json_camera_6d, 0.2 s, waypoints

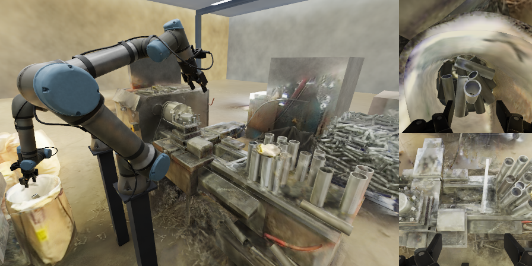R 0 -214 932, 37 69 63, 65 29 -70, 88. L -1290 390 1413, -17 92 36, -1 -37 93, 65. Camera 1496, 0 -93 -37
{"right": {"position": [0.000, -0.214, 0.932], "rotation": [0.662, -0.667, 0.340, 0.653, 0.291, -0.699], "gripper": 0.088}, "left": {"position": [-1.290, 0.390, 1.413], "rotation": [-0.985, -0.157, -0.076, -0.013, -0.369, 0.930], "gripper": 0.065}}

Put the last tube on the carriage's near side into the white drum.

{"right": {"position": [0.000, -0.214, 0.932], "rotation": [0.662, -0.667, 0.340, 0.653, 0.291, -0.699], "gripper": 0.088}, "left": {"position": [-1.290, 0.349, 1.397], "rotation": [-0.985, -0.157, -0.078, -0.015, -0.367, 0.930], "gripper": 0.088}}
